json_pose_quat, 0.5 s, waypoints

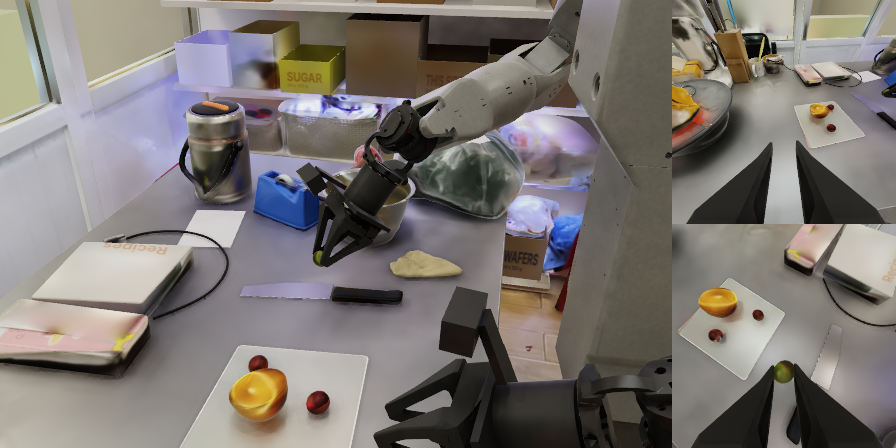R 462 51 132, 53 32 -79, 51 -86 0, 22. L 336 432 216, 89 -22 -41, -25 -97 0, 27. Camera 329 766 580, 14 -87 -48, -99 -16 -1
{"right": {"position": [0.462, 0.051, 0.132], "rotation": [0.086, -0.911, -0.251, -0.315], "gripper": 0.022}, "left": {"position": [0.336, 0.432, 0.216], "rotation": [0.066, 0.832, -0.106, 0.540], "gripper": 0.027}}

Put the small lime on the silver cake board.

{"right": {"position": [0.468, 0.161, 0.058], "rotation": [0.094, -0.903, -0.279, -0.313], "gripper": 0.019}, "left": {"position": [0.337, 0.433, 0.217], "rotation": [0.066, 0.832, -0.106, 0.541], "gripper": 0.028}}
